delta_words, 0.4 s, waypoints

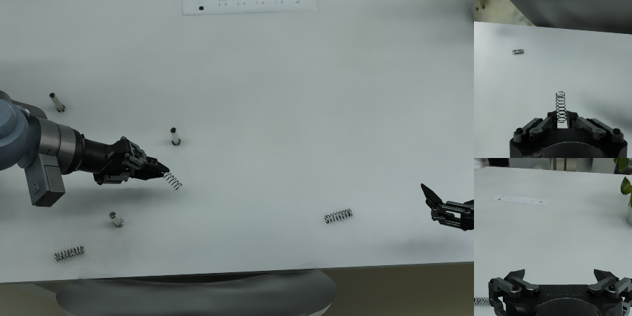R 357 837 301, -25 57 78, 95 1 30, 103. L -131 861 316, 67 74 9, -68 66 -31, 15. Camera 968, 0 93 37, 100 0 0

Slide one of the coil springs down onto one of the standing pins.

L left 44 up 7 near 36 tipaway 21 cw 15 tipleft 4 close 15
